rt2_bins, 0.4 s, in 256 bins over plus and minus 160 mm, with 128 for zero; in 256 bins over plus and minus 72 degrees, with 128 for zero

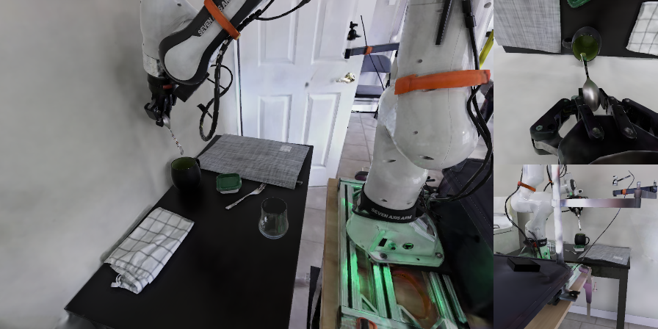R 641 -54 284, 35 -17 -92, 3 98 -17, 34. Camera 177 513 572, 27 -78 -56, -95 -31 -3

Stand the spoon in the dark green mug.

0 128 128 127 128 128 128 255
